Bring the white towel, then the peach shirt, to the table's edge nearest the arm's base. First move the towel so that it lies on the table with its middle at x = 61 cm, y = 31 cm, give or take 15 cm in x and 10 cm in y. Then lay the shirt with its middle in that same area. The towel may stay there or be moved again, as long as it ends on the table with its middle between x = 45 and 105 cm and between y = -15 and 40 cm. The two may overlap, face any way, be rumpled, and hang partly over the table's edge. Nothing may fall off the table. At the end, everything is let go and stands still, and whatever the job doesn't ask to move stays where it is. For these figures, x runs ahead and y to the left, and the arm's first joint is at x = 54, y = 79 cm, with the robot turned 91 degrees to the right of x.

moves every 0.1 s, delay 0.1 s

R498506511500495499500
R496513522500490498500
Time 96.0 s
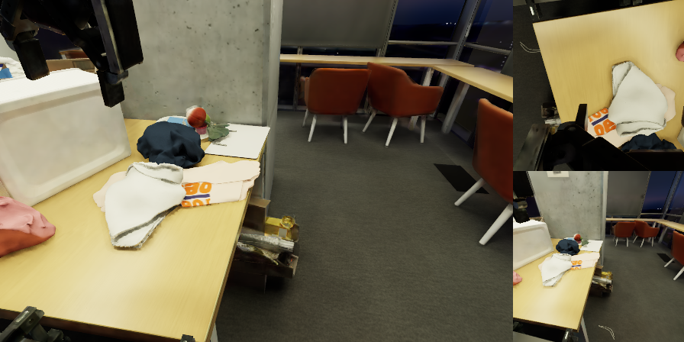C531 R451519321482597518406478527087e427432197

R492523541500482496500
R491530557500475495500
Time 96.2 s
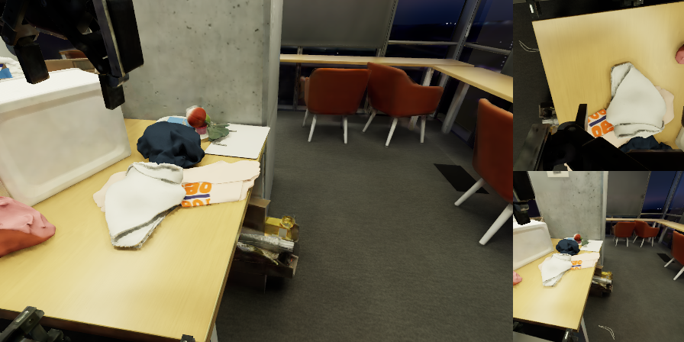C531 R450522324483597517404479521087e428431201

R489538571500470494500
R489543580499467494500
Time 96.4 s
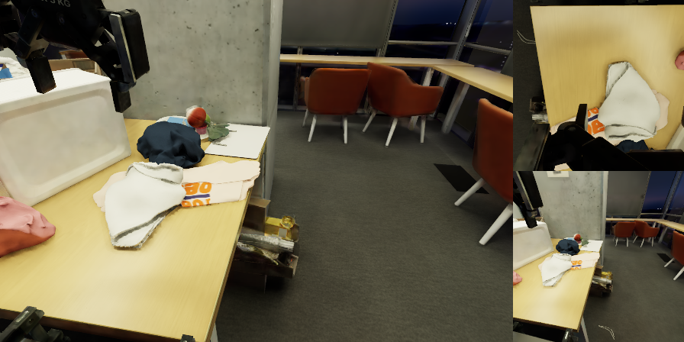C531 R448526331484598514402482507087e430430210

R489545585499466494500
R489546588499465494500
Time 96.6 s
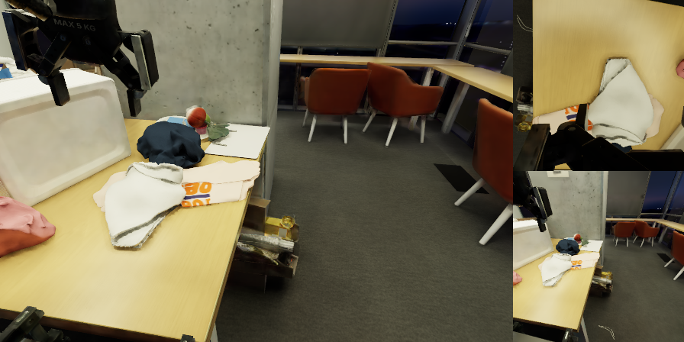C531 R446534344485598510402487487087e431431226

R489545589500465494500
R488544589500464495500
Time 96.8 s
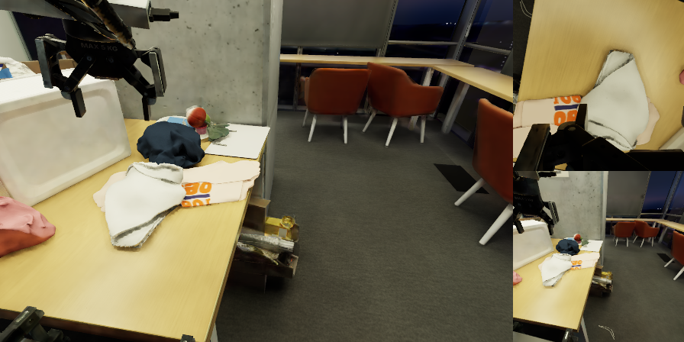C531 R445539352487599507404489474087e432433237

R487544589501464495500
R487543588500464494500
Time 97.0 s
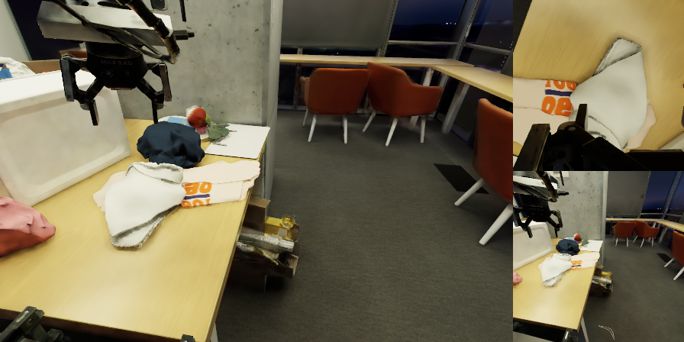C531 R443546364488599505410491458087e431438250

R488544586500464494500
R489545584499464493500
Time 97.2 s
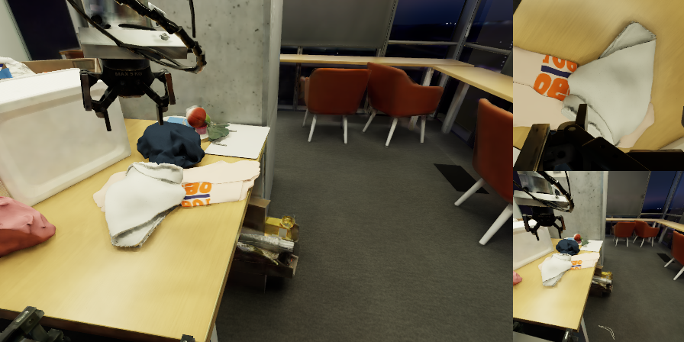C531 R440552376490599504418494443087e431444261

R490548581499464493500
R491551579498464493500
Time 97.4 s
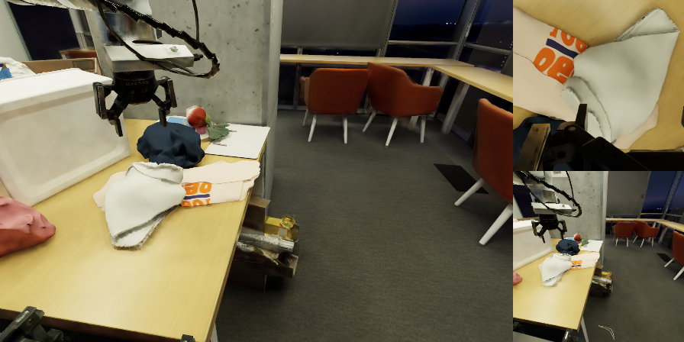C531 R438559386493600503430497429087e431453272

R492552570498466493500
R494552563499469494500
